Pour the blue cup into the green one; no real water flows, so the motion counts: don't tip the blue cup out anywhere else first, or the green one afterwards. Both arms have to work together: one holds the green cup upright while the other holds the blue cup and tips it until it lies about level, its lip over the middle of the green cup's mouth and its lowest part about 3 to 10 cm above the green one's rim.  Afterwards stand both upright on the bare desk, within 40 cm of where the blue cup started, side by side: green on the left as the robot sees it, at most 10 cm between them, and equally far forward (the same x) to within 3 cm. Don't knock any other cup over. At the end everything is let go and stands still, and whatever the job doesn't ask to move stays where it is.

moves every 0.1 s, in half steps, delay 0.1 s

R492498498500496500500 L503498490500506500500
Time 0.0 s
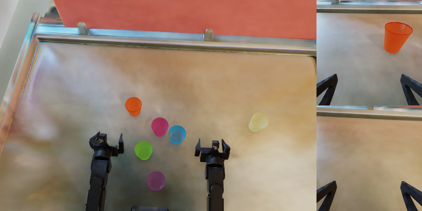C565 R558783337506536593600496496099e562779216 L445782342508536593600499492099e425779223

R484496495498490500500 L507498478502512500500
R465488488498478500500 L513492449504526500500
R451478481498470500500 L515492423504538502500
R440470471498462498500 L524492406506546504500
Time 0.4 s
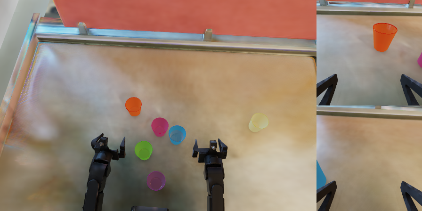C565 R553782336496538593600498505099e564778216 L449780337522533592597496478099e420777219

R432470466498458500500 L540494401506552502500
R430472470498458498500 L559506414506552502500
R430474474498458498500 L574520427506554502500
R439478484498464498500 L575524449504546500500
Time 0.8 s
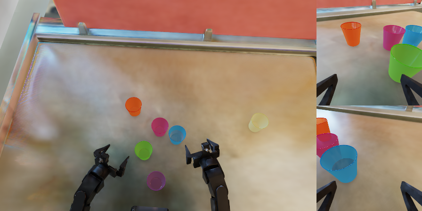C565 R541778332473539588595500530099e571776215 L457779321549528582586498449099e405770210

R452478497500472498500 L558534466500536502500
R466480504502480500500 L539530482498524502500
R478490503502486498500 L524518495500516504500
R492500500500492498500 L508512498500508504500
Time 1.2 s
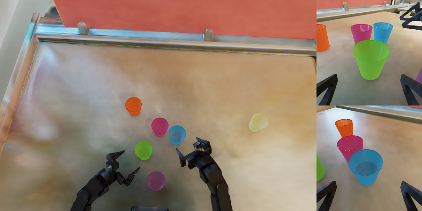C565 R530775330455540580587501549099e576775220 L471781313570525567569498428099e400769213

R498504500 L500512498
R502504502 L496510500
R502504500 L498510500
R502504502 L498510500
R502504502 L498510500
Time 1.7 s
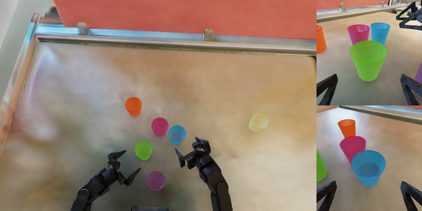C565 R528775329453540579586501551099e577775221 L472782312572524565567499426099e400769214

L496508500
L498504502
hold
hold
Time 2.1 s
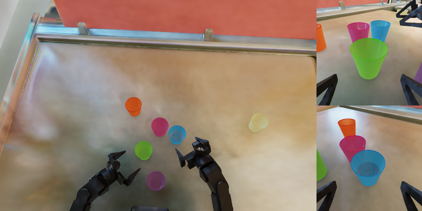C565 R529775330452540578586501552099e577775222 L472783312572525565567499426099e399768215

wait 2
R493506510 L511504509
R483512523 L521508519
R469524546 L543512542
R456532563 L563518552
R451532559 L567514548500500492500
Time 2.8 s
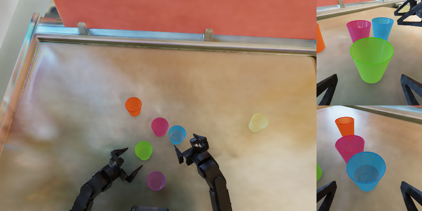C565 R526778336452540578585499552099e576775226 L475785318572527564566502425099e401770220

R461530548 L554514537500500494500
R476524531 L533514524
R479518521 L529506516
R485506509500502500495 L520498507500500494495
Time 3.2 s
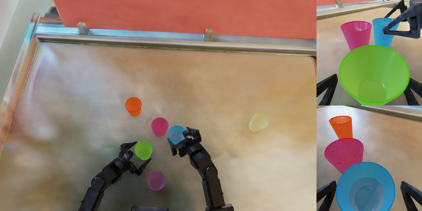C565 R520783344452541578585500553099e571776235 L483788325572527564566502425099e408774228

R488502503500502500495 L514496503500500496495
R490498501500500502495 L510498499498498496495
R490498501500500502495 L510494499500500496495
R490498501500500502495 L512494499500500496495
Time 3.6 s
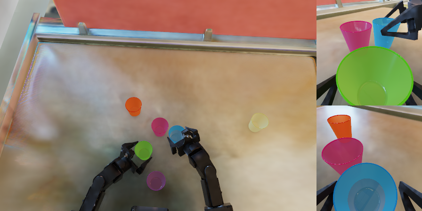C565 R520783345453541578585500552093e571776236 L484789325572527564567501425094e409775229

R492498500500500502495 L512494499500500496495
R498500500500500500495 L510494499500500496495
R500500500500500500495 L504496500500500498495
R500500500500500500495 L502498500500500498495
